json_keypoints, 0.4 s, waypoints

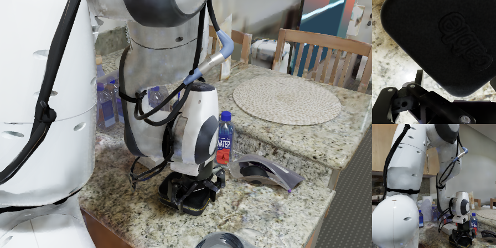R 419 65 31, 0 0 -100, 85 -52 0, 88. Camera -96 -276 659, 69 50 -52, 59 -81 0
{"arm": {"points": [419.1, 65.0, 151.4, 373.6, 93.0, 31.2, 465.4, 37.0, 31.5]}}

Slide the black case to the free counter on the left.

{"arm": {"points": [427.3, 115.0, 150.7, 375.0, 127.6, 30.8, 479.5, 102.3, 30.7]}}
